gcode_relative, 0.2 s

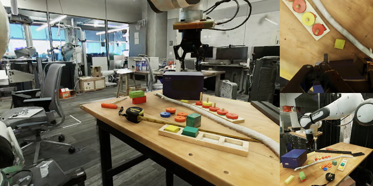R 708 140 163, 2 -1 -100, -49 87 -2, 45. Camera 58 -288 220, 64 74 -21, 75 -66 -1

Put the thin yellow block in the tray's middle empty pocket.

G91 G1 X2.1 Y10.8 Z-23.9 A0.1 B0.3 C-4.5 S45.0
